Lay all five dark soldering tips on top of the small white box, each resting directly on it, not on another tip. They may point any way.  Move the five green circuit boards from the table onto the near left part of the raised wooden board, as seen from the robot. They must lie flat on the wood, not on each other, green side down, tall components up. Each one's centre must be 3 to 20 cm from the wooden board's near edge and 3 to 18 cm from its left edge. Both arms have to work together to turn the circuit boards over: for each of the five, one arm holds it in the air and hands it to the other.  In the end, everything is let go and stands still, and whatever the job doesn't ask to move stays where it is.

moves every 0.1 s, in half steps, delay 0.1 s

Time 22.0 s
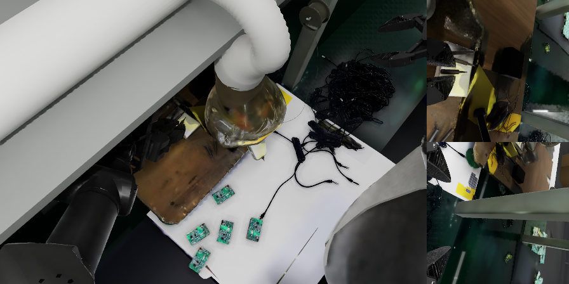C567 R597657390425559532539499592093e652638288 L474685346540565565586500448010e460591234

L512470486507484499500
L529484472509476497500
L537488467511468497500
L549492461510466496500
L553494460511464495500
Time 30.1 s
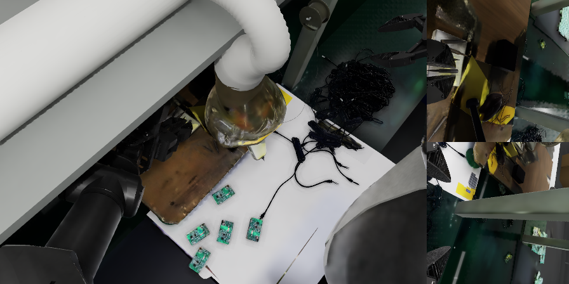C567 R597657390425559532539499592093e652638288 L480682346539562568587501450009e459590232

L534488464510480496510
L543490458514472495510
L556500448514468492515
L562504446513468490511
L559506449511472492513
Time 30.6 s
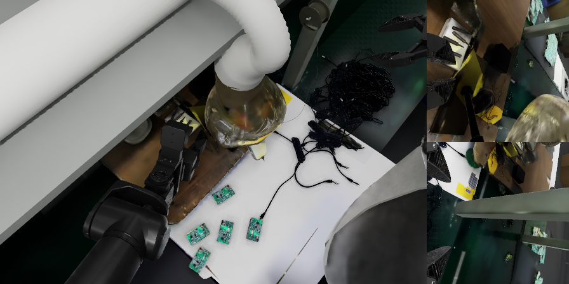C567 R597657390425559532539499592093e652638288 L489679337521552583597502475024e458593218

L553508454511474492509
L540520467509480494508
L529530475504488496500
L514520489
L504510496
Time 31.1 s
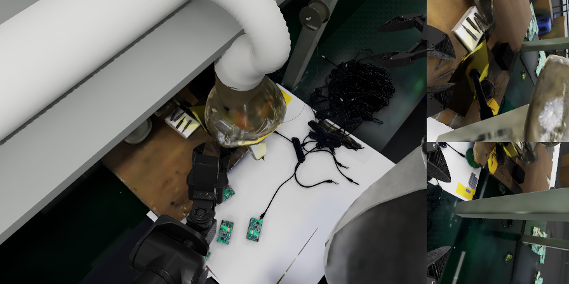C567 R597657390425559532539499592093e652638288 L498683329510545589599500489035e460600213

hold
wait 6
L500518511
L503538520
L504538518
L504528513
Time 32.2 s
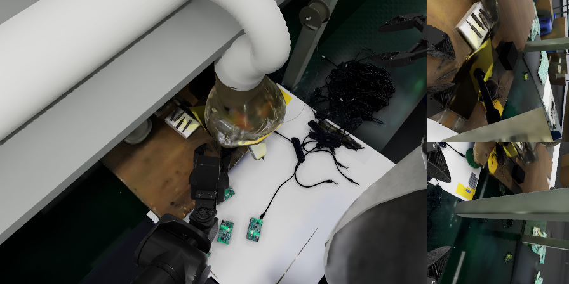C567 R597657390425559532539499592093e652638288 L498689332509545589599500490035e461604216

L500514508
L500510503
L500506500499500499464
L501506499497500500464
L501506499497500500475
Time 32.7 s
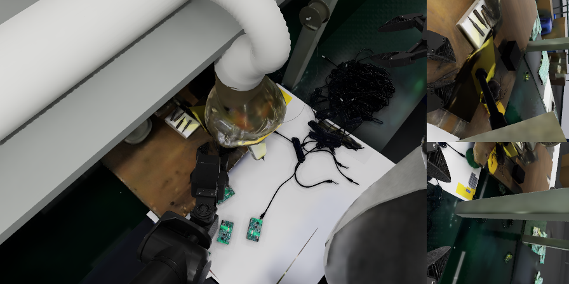C567 R597657390425559532539499592093e652638288 L497690334509545589600500490006e462606218

L503506497499500499494
L504506496499500499494
L503506494497500500494
L501506496
L501506496
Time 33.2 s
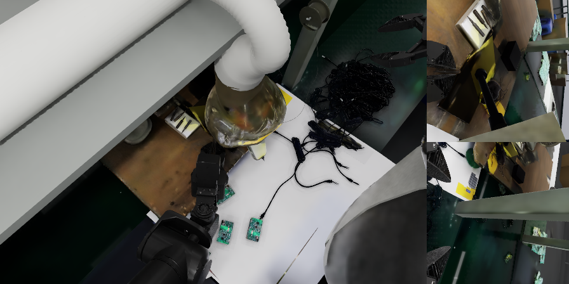C567 R597657390425559532539499592093e652638288 L498690334509545589600500490006e462605218

L501506496
L501506496
L501506496
L501506496
L501506496
L501506496
L501506496
L501506496
L501506496
L500490492
L499474487500502500495
L483458500503512500495
L469448514503520500495
L449460528503524503495
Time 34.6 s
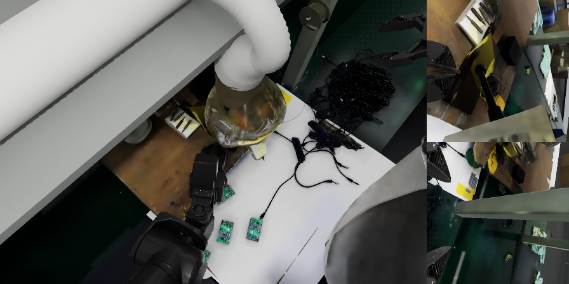C567 R597657390425559532539499592093e652638288 L497685332518546587598498481006e461601217

L443474536503528503495
L439484540503528503495
L441486543504528504495
L447494540504524504495
L454498536506522503495
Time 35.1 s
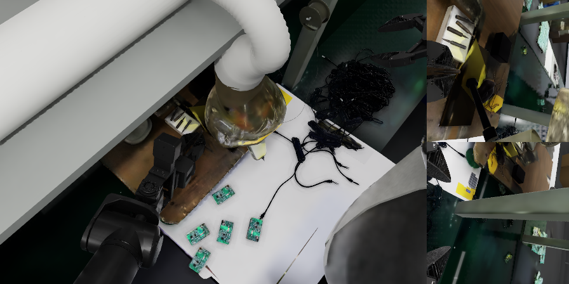C567 R597657390425559532539499592093e652638288 L486684339540546579589499455006e460598222

L469502525504514501495
L479508518501508501495
L490508513
L493508510
L497504506
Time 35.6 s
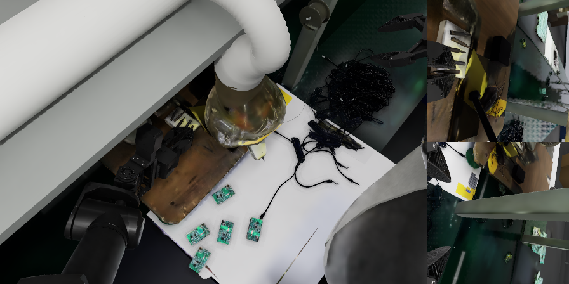C567 R597657390425559532539499592093e652638288 L481686343547546576585499448006e461601229

hold
hold
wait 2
L500500500500500500514
L500502500
hold
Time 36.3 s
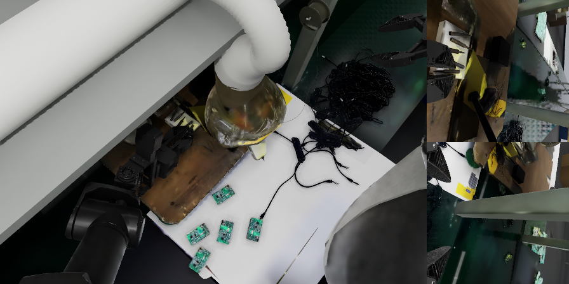C567 R597657390425559532539499592093e652638288 L482686343547545576585499448014e461601229

L497502500500500500495
L493486493499500501492
L492470489499500501494
L489446480
L486428474
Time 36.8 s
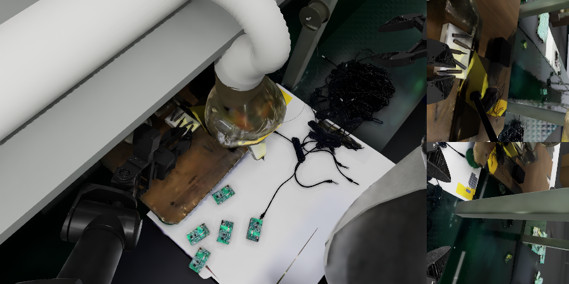C567 R597657390425559532539499592093e652638288 L480682340546547575586499448009e460597224

L509440455500496503500
L539456440496492504500
L570476423490492504510
L579484421487490507510
L593492412483490508515
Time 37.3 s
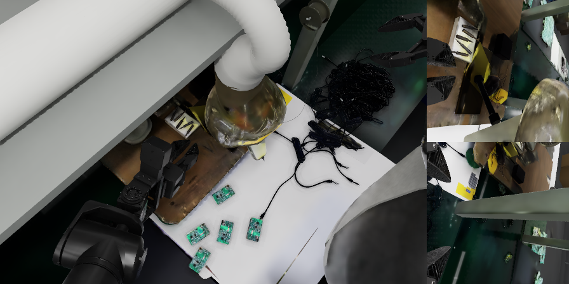C567 R597657390425559532539499592093e652638288 L488676323536556575590501456016e458587208

L597496408479490510510
L599502404474490508514
L598508405472490508510
L593516409469492511514
L590520415466494511510
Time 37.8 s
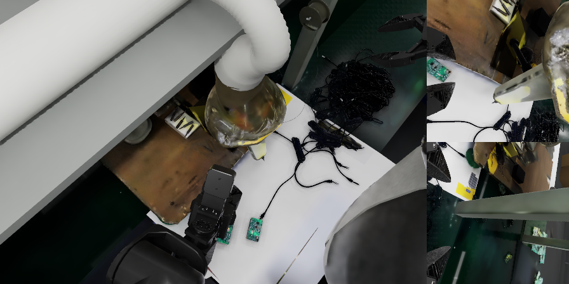C567 R597657390425559532539499592093e652638288 L509682297519578560595501468035e459583202

L583526422465496509513
L577532428465496509509
L562552446470498507510
L551570461476500504506
L524570485486498503500
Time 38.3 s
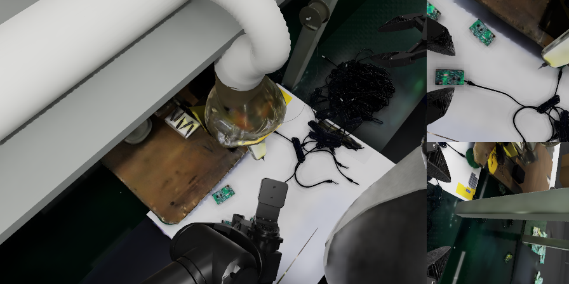C567 R597657390425559532539499592093e652638288 L523692281509592537596501473050e457586218

L513562502
L503534509
L504508501
L504496504
L504496504
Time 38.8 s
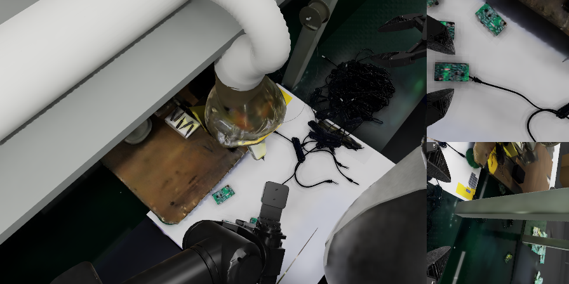C567 R597657390425559532539499592093e652638288 L525702280508594533596501473052e459593225

L504496504
L504496504
L503498503
L501498504
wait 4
L501516504
L503534509
R499500493508502500500 L503540506
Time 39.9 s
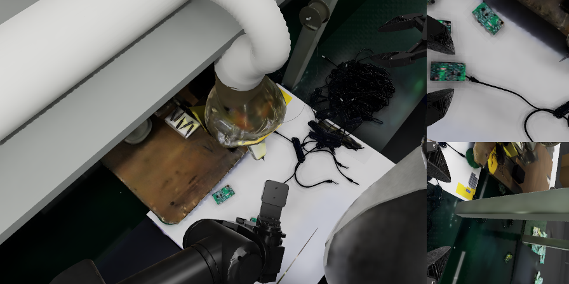C567 R597657390425559532539499592093e652637286 L525705282509594534596500474052e459595227

R500502486518504502500e505480439 L503536503
R502506479520504500500e508468425 L501526501
R505512473518504499500 L503520500
R498508472523506500495 L501512499499502499460
R500512466523506497495e570392432 L500508497499502499460
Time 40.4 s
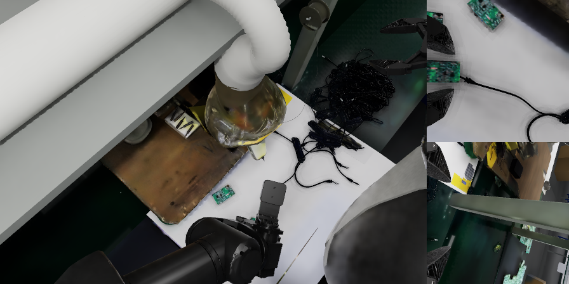C567 R597656388426550545542482589092e654630274 L526710283509594533596500473047e460598229

R499518456523506495493e563384442 L496506496499500501460
R496518453524508496495 L497504497500500503468
R492520446524508499494 L497504497500500503468
R491518445525510500500e523420472 L497504497500500500468
R485518436524512502494e520432480 L496484496
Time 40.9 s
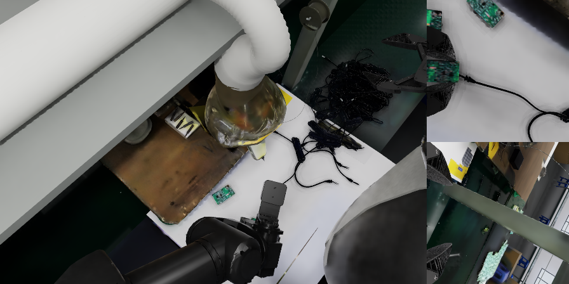C567 R595656379432533566550455574083e665607260 L526710283510594533596500473033e460597228

R478518429524510505495 L496466493
R467514415521506516491 L496426493503498497490
R459512406519506526493e497498494 L493398493507496493490
R451512400508498537490e507514516 L484412498517490480490
R441512396497486545493 L480440500525486468490
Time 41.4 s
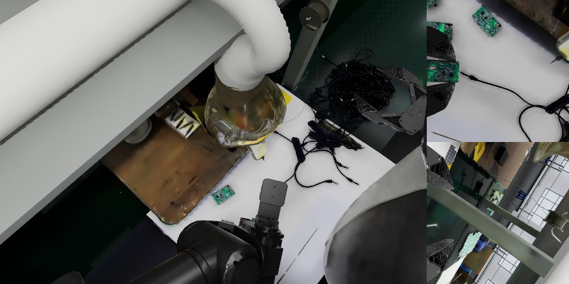C567 R587656360433509574561450561074e666601258 L525695282514592537597495474033e459590218

R445510412489482547492 L473464493523482466490
R449508424484478544495 L473472493523480466490
R453504434480472542494e535540594 L476472493526480464490
R454502439477470539500e535542608 L470472493527478462490
R454502441474466536495 L470470490527476459490
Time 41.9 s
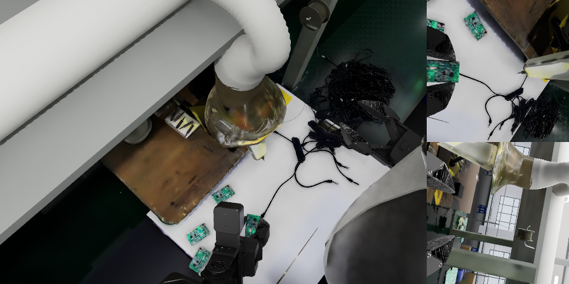C567 R574656338421485559561488579063e669612273 L521683282537568563592466483033e468586181

R456502443473466535500 L469468488529476458490
R457502447471466531500 L469466488527476459490
R457500447470464529500 L472468488527476459490
R460498450468462528495 L476464490529478461490
R461500451467462526495 L482466487527480462490
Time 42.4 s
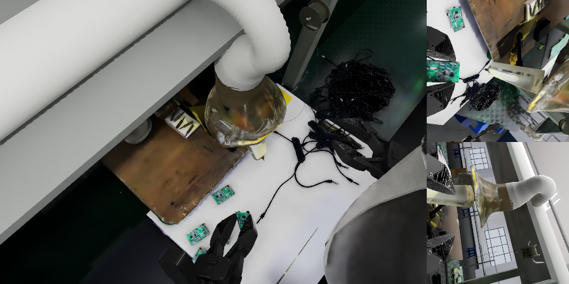C567 R564655326412474539533526591059e670622296 L513670282541529587576437485033e475588170

R462498453467462524495e478528577 L485458490529478461490
R464498451467460521500e478520566 L487456490527478459490
R468494459467464518500 L490450490529478461490
R469492460470466515500 L490442496532478461490
R472492463472466514500 L503446506529480464490
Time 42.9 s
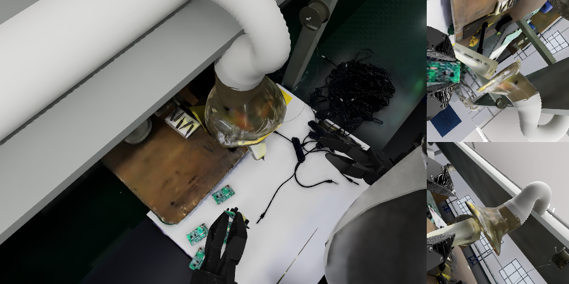C567 R556655316408466519497556583055e665627314 L507654281523489597554419477033e471595178

R474494467470466512500 L512444519527480468490
R478494474476474510500e497496520 L529468533516488479490
R483492480483480508500e503496506 L543492542504498490490
R493494496491492503500 L529500527
R499496501 L513500507
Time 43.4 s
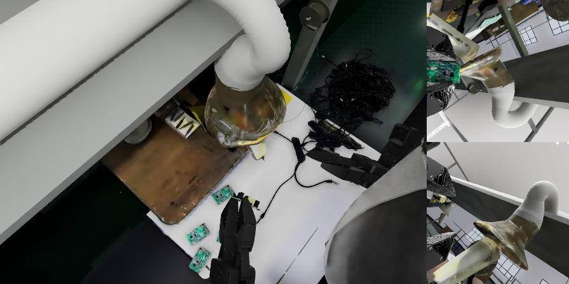C567 R551654310408462506476569569055e662628321 L511647288512474596545415472033e470605187

hold
hold
hold
R496500499497500503500e494504500
R485498493491498506500e484514501
R468496484484496507500e469526505
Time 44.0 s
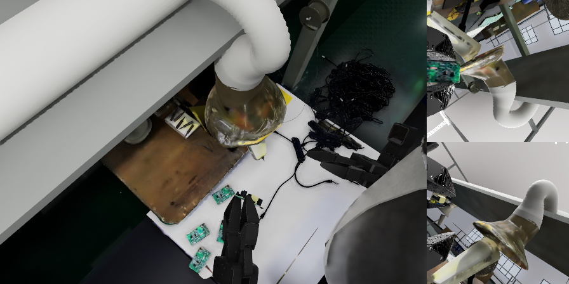C567 R550654309408461507475570566055e660629322 L512647288512474596544415471033e470607188

R454494472479494510500e453536512
R443490461474490511500e439544518
R437492447473484512500e426544524
R439492440474478511500e418540530
R443496433479474507500e416532534
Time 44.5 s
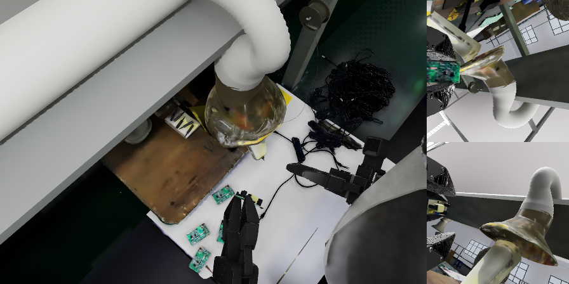C567 R536654300410456508464581546055e646637326 L512647288512474596544415471033e470607188

R451500433484474504500e416524537
R461504434489474503500e420518536
R471508442494476500500e430510532
R481508457499480499500e447504526
R490506473500486500500e467500518
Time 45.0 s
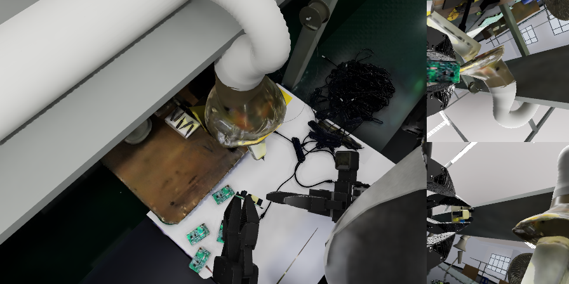C567 R528656286410456494457585530055e630642334 L512647288512474596544415471033e470607188

R496502487e484500507
R497500494
hold
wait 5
R476488498
R455478497
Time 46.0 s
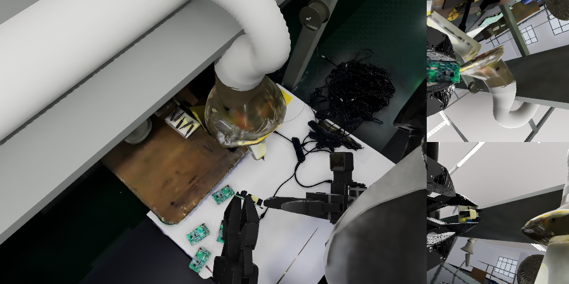C567 R526656284410456491456585529055e626642336 L512647288512474596544415471033e470607188

R451470498
R458476497499502501500
R470484498e492504494
R479486498e500502494
R490496504501502499460
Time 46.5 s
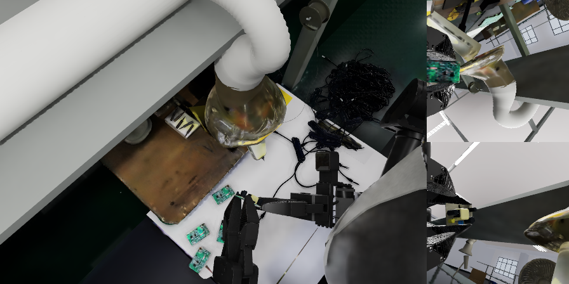C567 R516651283411456492455585528055e620643336 L512647288512474596544415471033e470607188

R496498501501500499460
R499498501500500500460
R499500501499500499467
R500500500499500499467 L500500500500500500517
R500500500500500500467 L500500497500500500517
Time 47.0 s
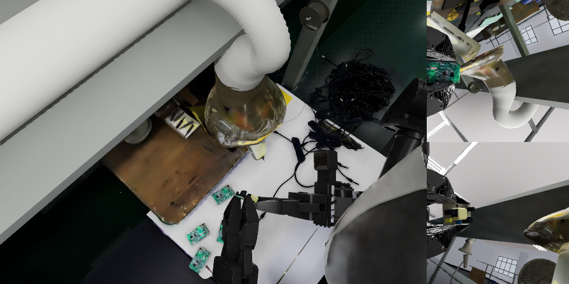C567 R515651283410456492456585529033e620643336 L512647288512474596544415472033e470606187

L497506480500500500514
L495510463500500500506
R494502503503502497490 L484534438491502508500
R489506505506504494490e504500499 L474548419484506518500
R480512508511506489490e500498503 L463556436474512534500
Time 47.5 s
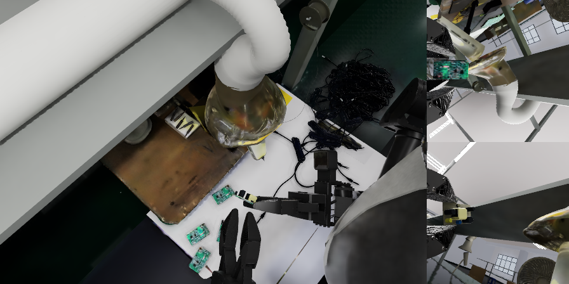C567 R514651283409458492458585531033e620643336 L511652277516478596547416473048e473601180

R473520515516508485490 L457558461470516543500
R470518515519508485490 L449550474471514545500
R469518514520508483490 L454544475473514541500
R469516511519508485490 L454540478471512539500
R470516512519508485490e496498504 L451538484471512542500
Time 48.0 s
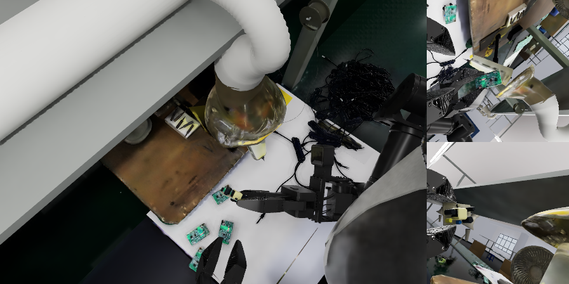C567 R506656287403474494475584547033e617642338 L504667268535516592571431485048e481586164

R469516511519508485490e497498506 L454532484473514543500
R467518521520510483490 L455534485470516543500
R463522519523510481490 L458534485467518543500
R457520522524512479490 L462530487467520543500
R450522523527514476490 L466528488467518543500
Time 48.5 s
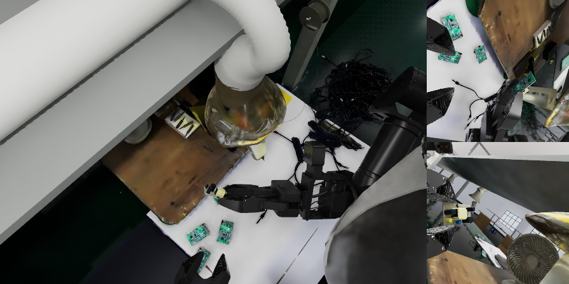C567 R498662290400492498493577563033e614641340 L497678262536553577589456488048e490581156

R443520525530514476490 L470528487468518542500
R436522529534516472490 L476526490467520541500
R433526532537518469490 L479528490467520541500
R430520529537518469490 L482522495471520536500
R430524529537518469490 L485522496473518532500
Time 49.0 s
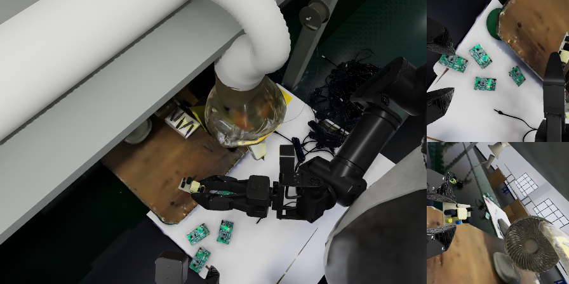C567 R482674298404522518526548584033e600639342 L489689256519587545598489481048e485580160

R427524529537516469490 L489514500480514525500
R427532531537518467490 L494510503484512518500
R429532530534516469490 L497504503491506508500
R433536526533514474490 L500498508
R452534522524512482490 L497498503
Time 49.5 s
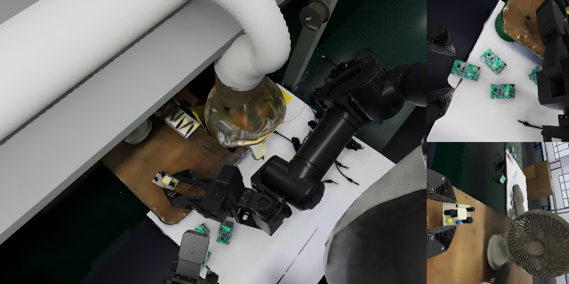C567 R466684305418539541547508588033e582637337 L488692255509594533597499474048e476583168

R469528514514508489490e475508460
R484526510506504494490e498514472
R493524504
R497514503
hold
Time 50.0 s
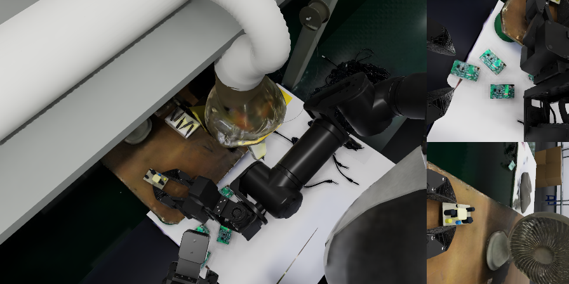C567 R461690307421541546551500586033e576638330 L488691255509594533597499474048e476583168

hold
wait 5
R500502500500500500514
R500502500500500500512
R501502499500500500510
hold
